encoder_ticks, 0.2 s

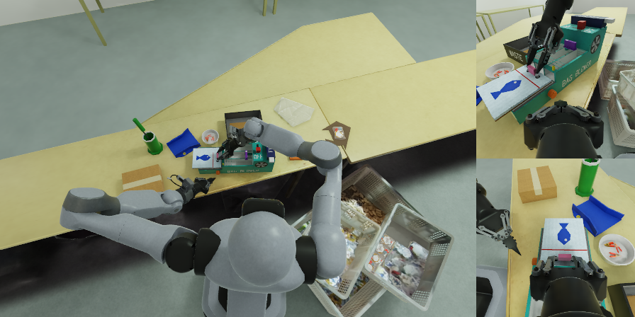R joints 26 82 -79 63 62 -22 -47, 527 187 82, -6 61 -79, 100 10 0, 43. L joints 124 15 -40 -122 -69 -14 -13, 405 197 51, 63 -52 -57, -64 -77 0, 0. Camera -95 41 1249, 46 3 -89, 6 -100 0
2347,2976,1154,2763,2750,1802,1517,43,3463,2221,1593,666,1258,1885,1898,0

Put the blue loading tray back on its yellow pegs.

2387,2939,1164,2804,2759,1782,1498,44,3396,2196,1624,667,1257,1935,1943,22
